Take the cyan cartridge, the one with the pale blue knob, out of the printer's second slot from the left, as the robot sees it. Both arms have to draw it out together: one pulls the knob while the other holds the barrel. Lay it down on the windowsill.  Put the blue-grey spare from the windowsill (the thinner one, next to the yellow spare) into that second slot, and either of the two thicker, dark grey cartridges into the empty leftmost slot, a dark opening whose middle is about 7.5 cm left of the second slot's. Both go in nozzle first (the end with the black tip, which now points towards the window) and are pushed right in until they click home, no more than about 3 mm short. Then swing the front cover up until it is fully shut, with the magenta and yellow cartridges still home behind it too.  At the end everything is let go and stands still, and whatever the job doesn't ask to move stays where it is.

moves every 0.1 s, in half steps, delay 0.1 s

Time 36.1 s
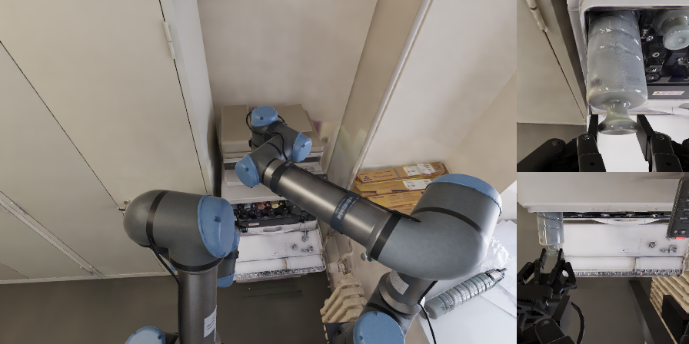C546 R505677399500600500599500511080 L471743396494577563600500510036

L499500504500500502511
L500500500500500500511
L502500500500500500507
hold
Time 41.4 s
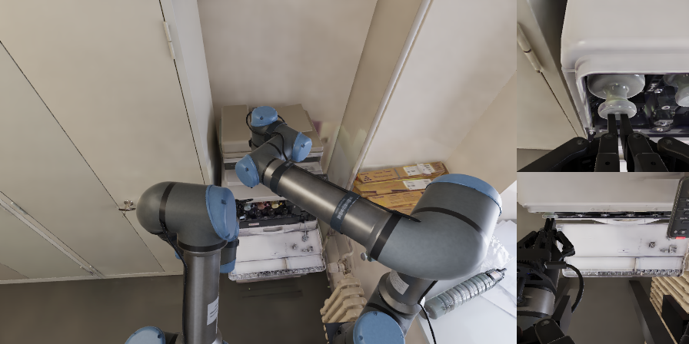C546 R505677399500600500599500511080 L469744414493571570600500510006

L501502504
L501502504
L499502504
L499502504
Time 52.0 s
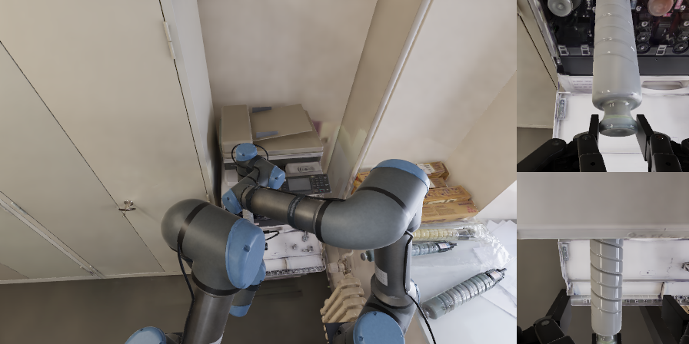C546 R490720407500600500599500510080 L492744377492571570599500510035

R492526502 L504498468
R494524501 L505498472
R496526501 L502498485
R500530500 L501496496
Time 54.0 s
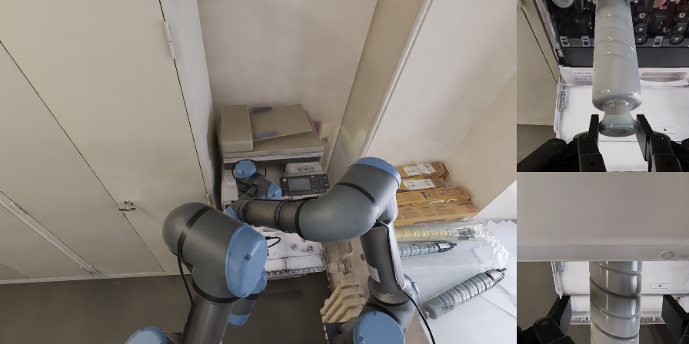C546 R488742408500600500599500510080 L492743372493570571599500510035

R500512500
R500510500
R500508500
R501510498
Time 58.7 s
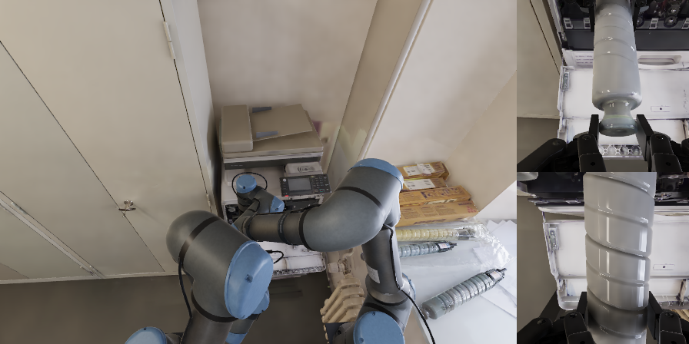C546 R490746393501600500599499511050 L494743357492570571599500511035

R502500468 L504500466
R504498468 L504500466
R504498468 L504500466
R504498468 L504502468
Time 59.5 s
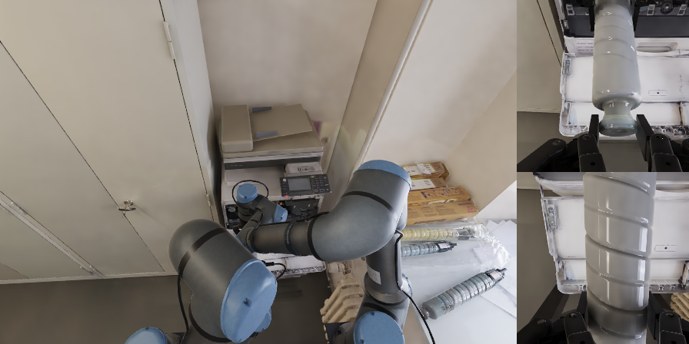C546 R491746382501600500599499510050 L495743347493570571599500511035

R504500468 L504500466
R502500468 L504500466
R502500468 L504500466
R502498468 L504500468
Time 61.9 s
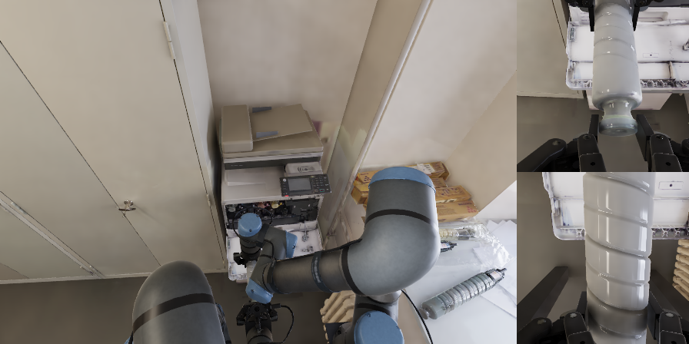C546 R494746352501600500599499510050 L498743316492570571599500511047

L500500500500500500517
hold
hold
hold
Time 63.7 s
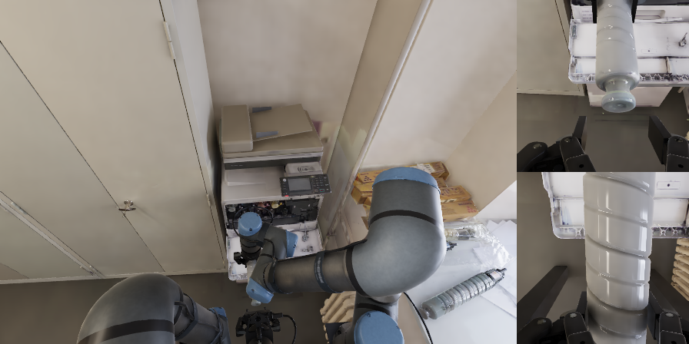C546 R495743352501600500599499511050 L499738308492570571599500511057

R498480499 L503480487
R498486499 L502482491
R498492499 L500484494
R498492500 L501484496
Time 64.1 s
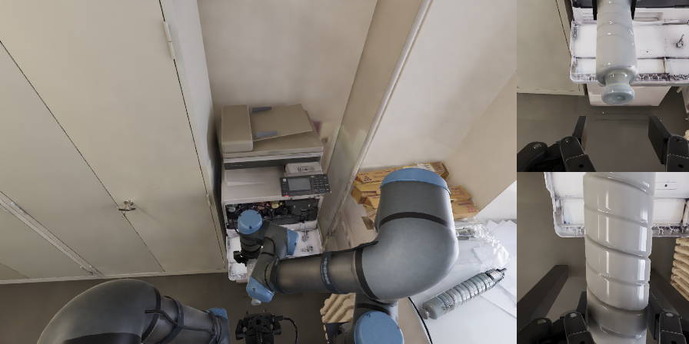C546 R495741351501600500599499511050 L499735306492570571599500511057

R498494500 L501488496
R498494500 L501488496
R498494500 L501490496
R498494500 L501490498
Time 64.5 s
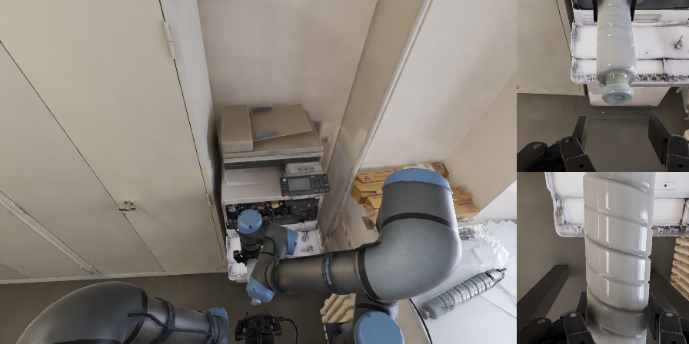C546 R495740351501600500599499511050 L499733305492570571599500511057

R496494501 L501492498
R496496501 L501492498
R498496500 L501492498
R498496500 L501492498
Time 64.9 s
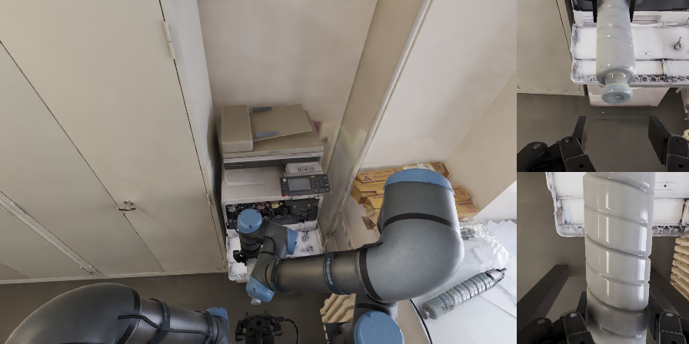C546 R494739351501600500599499511050 L499731305492570571599500511057

R498496500 L501494498
R498496500 L501494498
L501494498
R500496500 L501494498
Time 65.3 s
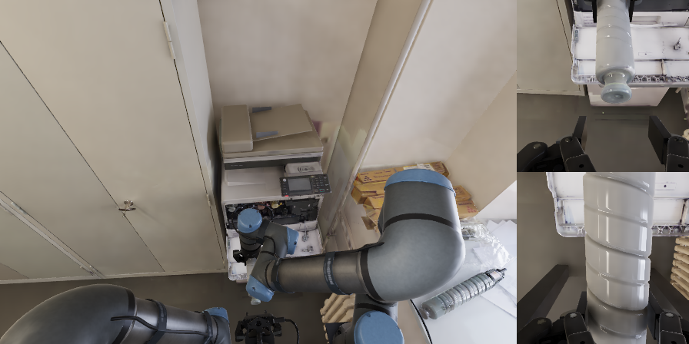C546 R494739351501600500599499510050 L499730304492570571599500511057

R500496500 L501494498
R500496500 L502494500
R500496498 L502494500
L500494498
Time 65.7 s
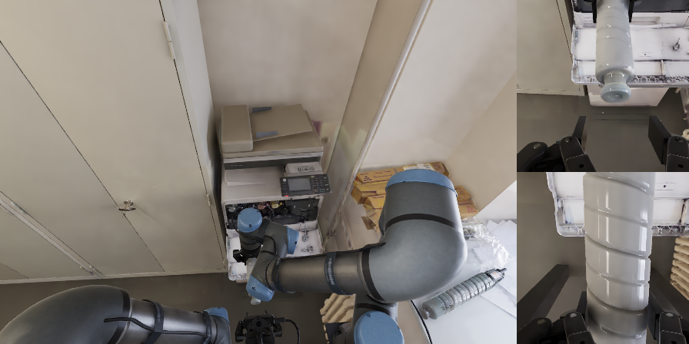C546 R494738351501600500599499510050 L499730304492570571599500511057

R500496500 L500494498
L501494498
hold
hold
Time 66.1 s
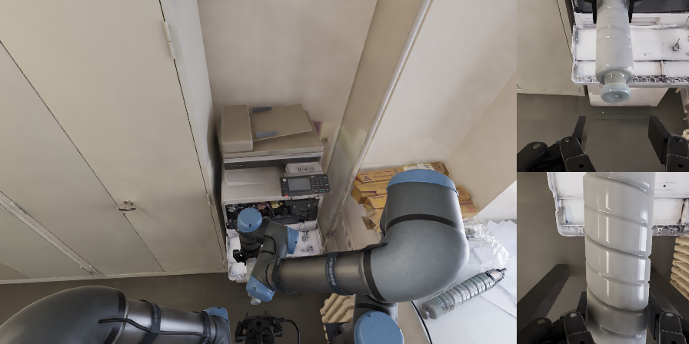C546 R494738351501600500599499510050 L499729304492570571599500511057

hold
hold
R500496498500504500490
R499486496500510500490
R500470492500520500490
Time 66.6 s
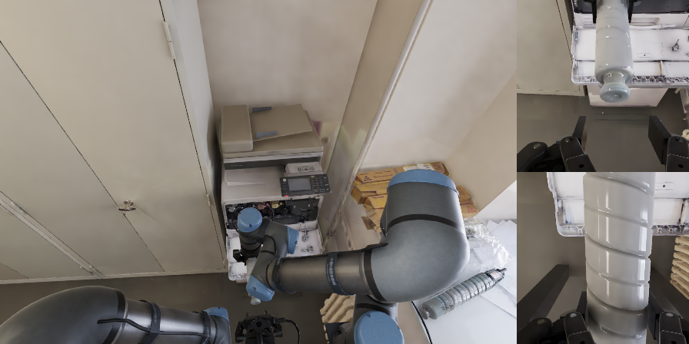C546 R494737351501600500600499508050 L499729304492570571599500511057

R501456487500530500490
R506444482500540500490
R507434480500546500490
R510426477500550500490
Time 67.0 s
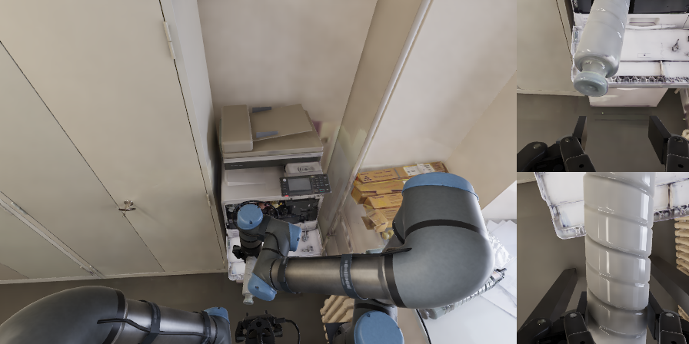C546 R496725347501600500598499481050 L499729304492570571599500511057

R514424474500552502490
R520426472500552502490
R522428474500550500490
R523432476500548500490
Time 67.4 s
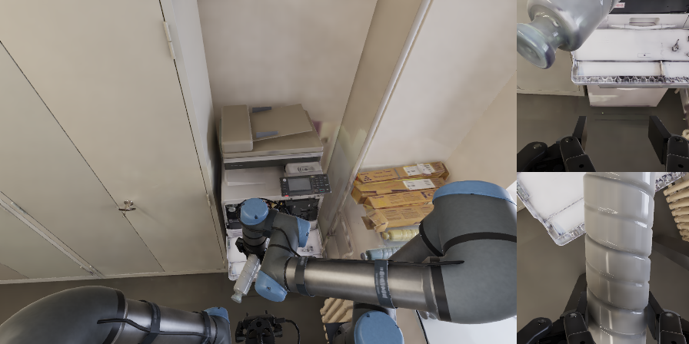C546 R499712343500600500587499450050 L499729303492570571599500511057

R523440478500544500490
R522452480500538500490
R517464485500528500490
R510478489500518500490
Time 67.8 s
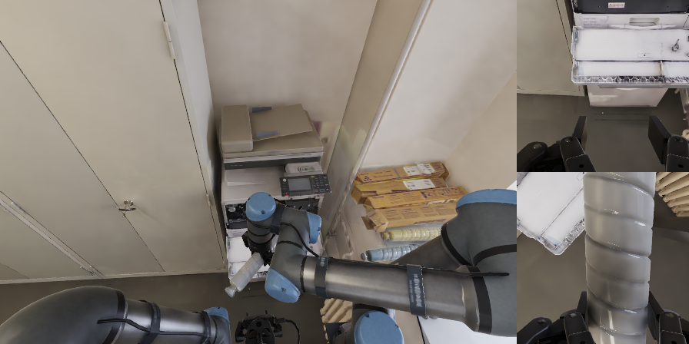C546 R503704340500600500574499433050 L499729303492570571599500511057

R505490495500506500490
hold
hold
hold
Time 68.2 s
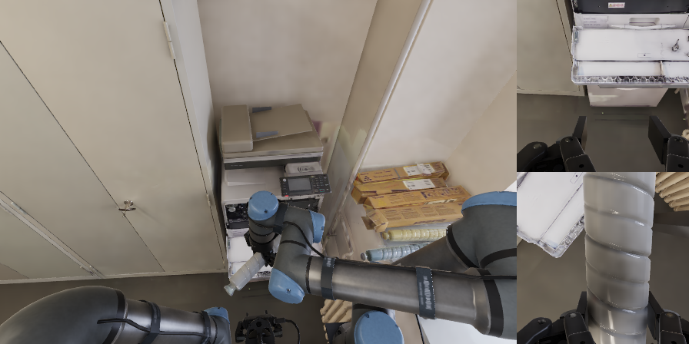C546 R503702339500600500572499431050 L499729304492570571599500511057

hold
R503500505
R516500521500504500490
R538500542
R560500563500508500490
R584500577500510500490
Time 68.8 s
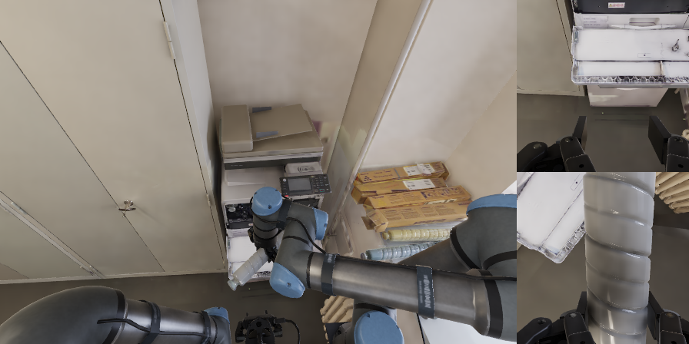C546 R509702345500600500570500429050 L499729304492570571599500511057

R605502588500512500490
R629502591500514500490
R647502588500514500490
R664502582500516500490
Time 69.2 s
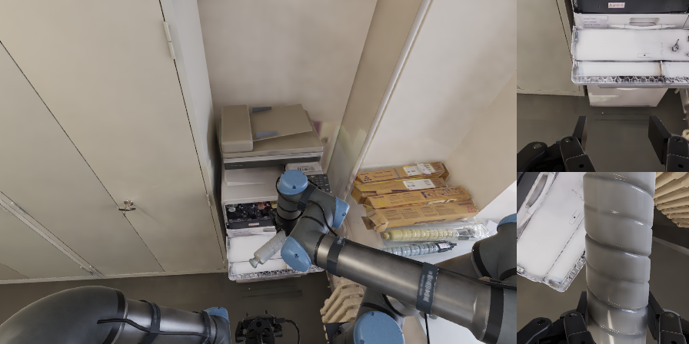C546 R531702362500600500564500423050 L499729304492570571599500511057

R677504570500516500490
R687504553500516500490
R693502535500516500490
R692502517500516500490
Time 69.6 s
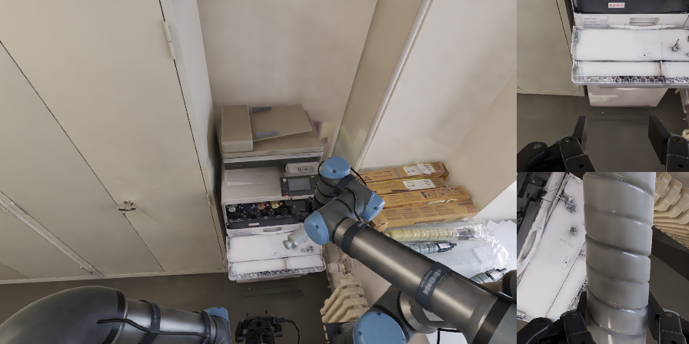C546 R564702373500600500556500417050 L499729304492570571599500511057

R688502499500516498490
R675502482500516498490
R662502471500514500490
R643502463500514500490
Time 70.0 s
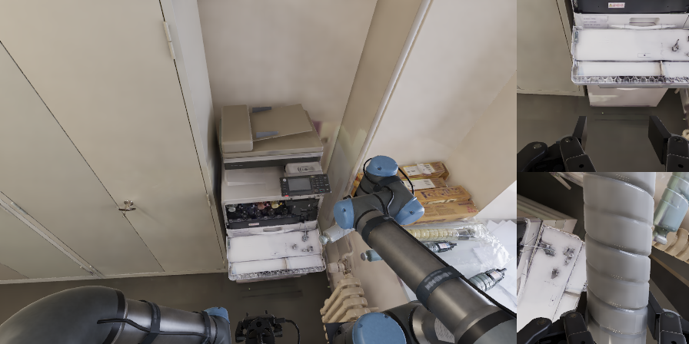C546 R597702371500600500547500412050 L499729304492570571599500511057

R620502461500512500490
R595502461500510500490
R570502466498506500490
R542502477
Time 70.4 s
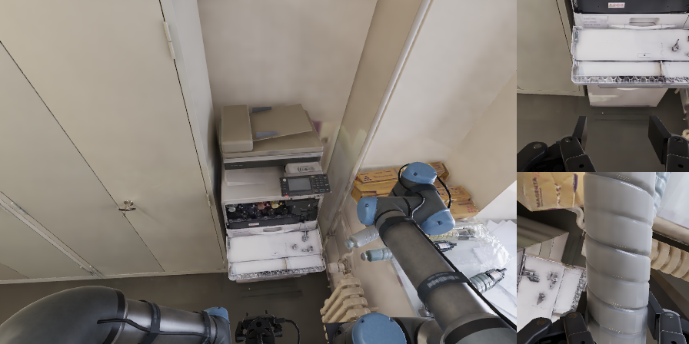C546 R617702364500600500541500409050 L499729304492570571599500511057

R518502489
R506502499
hold
hold
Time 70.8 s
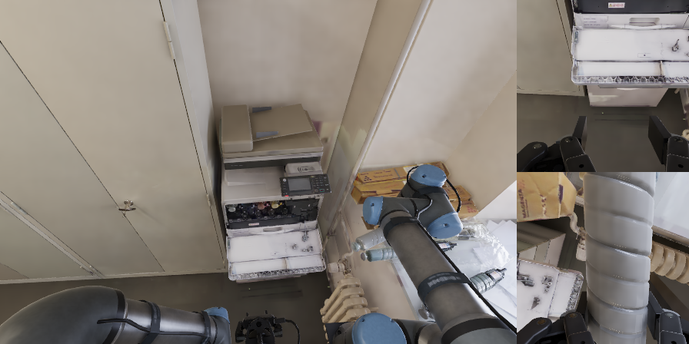C546 R619702363500600499541500409050 L499729304492570571599500511057

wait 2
R513504501
R544514503500504500490
R591526501500510500490
R634542492500514500490
R665552474500514500490
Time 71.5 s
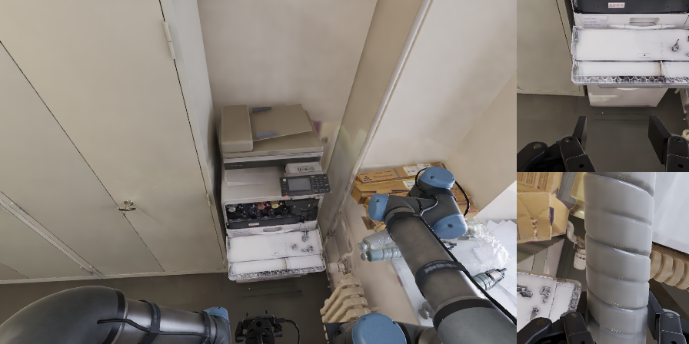C546 R633707363500600500536500407050 L499729304492570571599500511057

R680562454500514500490
R679566435500516500490
R660566426500514500490
R628554428500512500490
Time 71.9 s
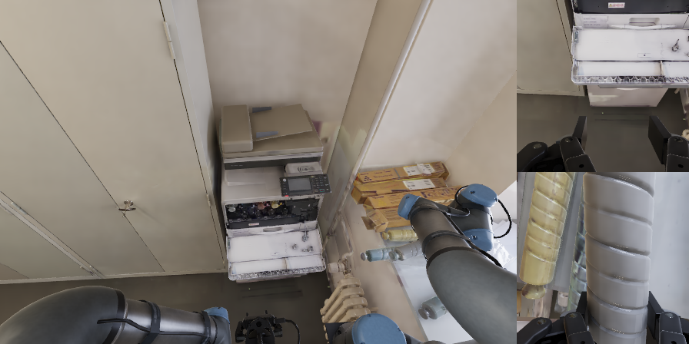C546 R665718353500600500527500404050 L499729304492570571599500511057

R580536448500506500490
R535516475
R507504494
hold
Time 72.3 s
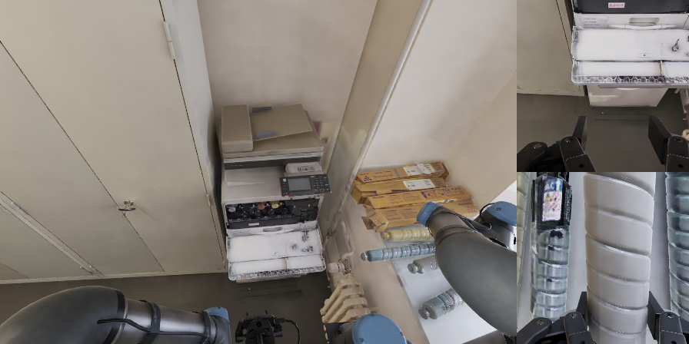C546 R675723346500600500524500403050 L499729304492570571599500511057

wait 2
R500512500
R500524500
R500534500
R500536498
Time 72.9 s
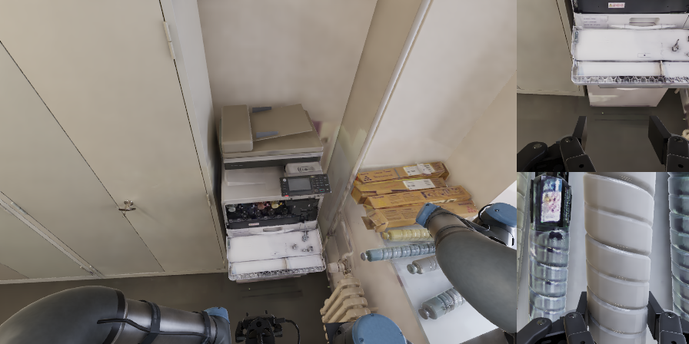C546 R675726347500600500524500403050 L499729304492570571599500511057

R500536498
R500536498
R498526499
R498526499
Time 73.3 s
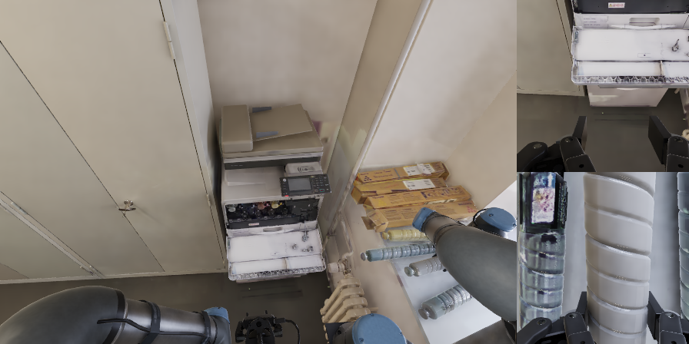C546 R675732347500600500524500403050 L499729304492570571599500511057

R500528498
R500534498
R500534498
R498534499
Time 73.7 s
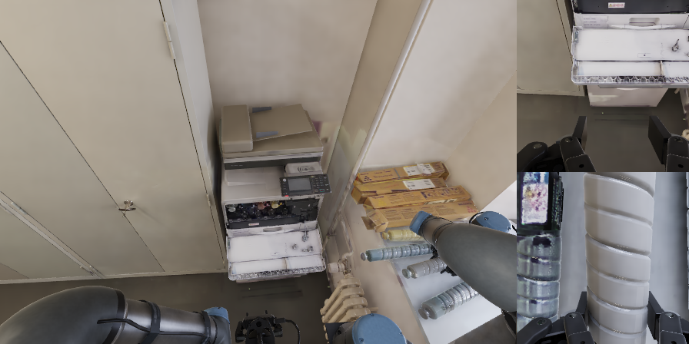C546 R676737347500600500524500403050 L499729304492570571599500511057

R498536499
R498526499
R500520498
R500516498
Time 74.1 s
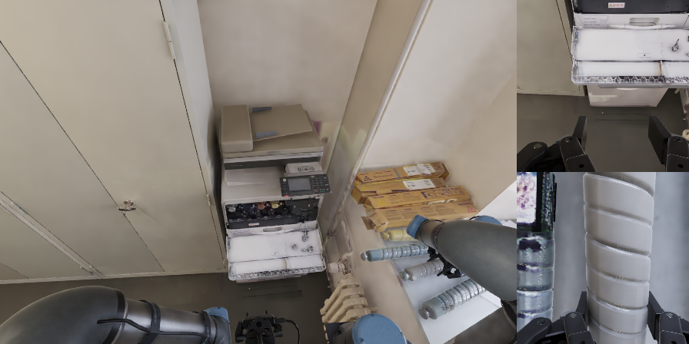C546 R676742347500600500524500403050 L499729304492570571599500511057

R500520498
R498518499
R498512499
R498506499
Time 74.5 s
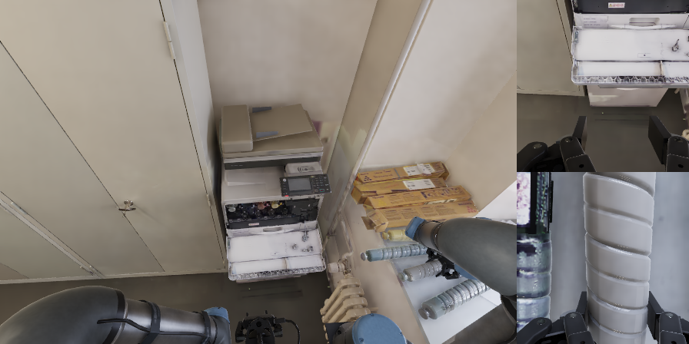C546 R675744347500600500524500403050 L499729304492570571599500511057

R500502498500502500515
R500502498500502500515
R500502498500502500515
R500502498498500500509
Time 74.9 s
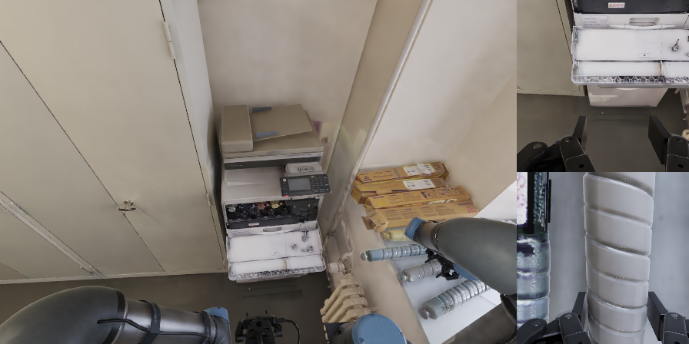C546 R675744347500600500524500403065 L499729304492570571599500511057

hold
hold
hold
hold
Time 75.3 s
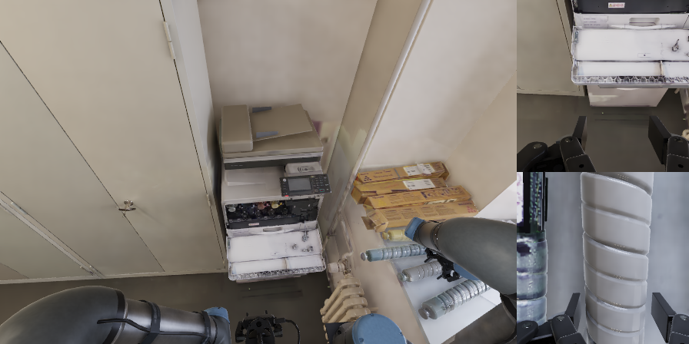C546 R675745346500600499524499403064 L499729304492570571599500511057

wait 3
R500488500
R500476500
R500466500
R500464500
R500464502
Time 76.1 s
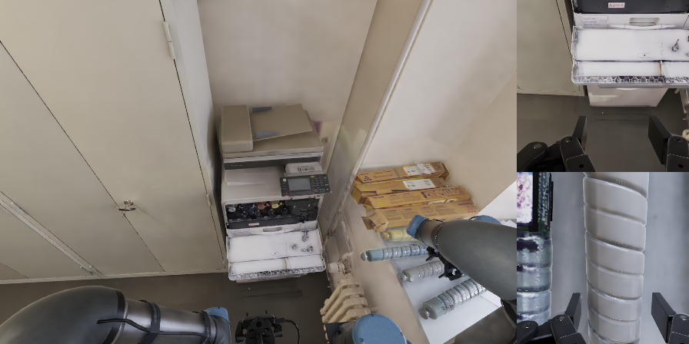C546 R675740346500600499524499403064 L499729304492570571599500511057

R500464502
R500466502
R500472500
R500472500502500500511
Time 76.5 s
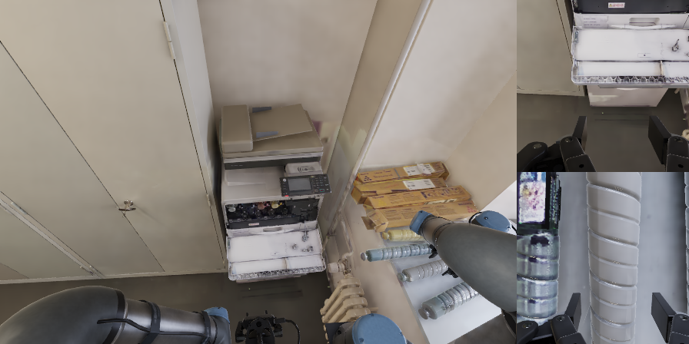C546 R675734346500600499524499403064 L499729304492570571599500511057

R500470500502500500511
R500464500502500500510
R502464500
R502466500
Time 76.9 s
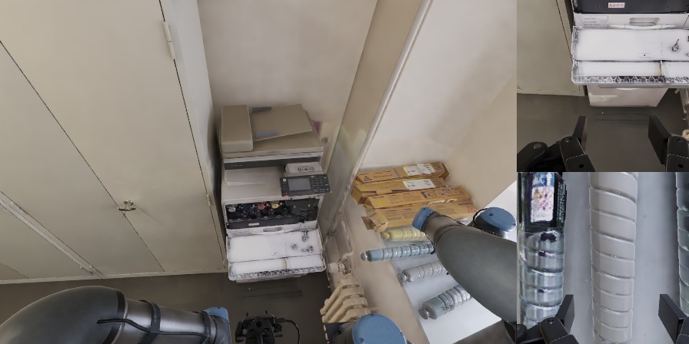C546 R675729346500600500524500403075 L499729304492570571599500511057

R502478500
R500490500
hold
hold
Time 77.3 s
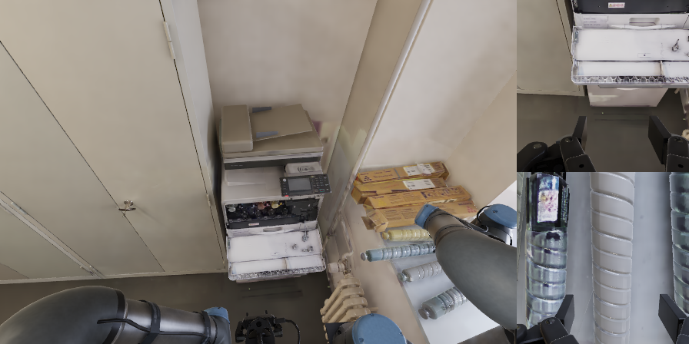C546 R675726347500600500524500403075 L499729304492570571599500511057

R490498509
R461498533500506500500
R420500560500510500500
R389500576500514500500
R381500574500512500500
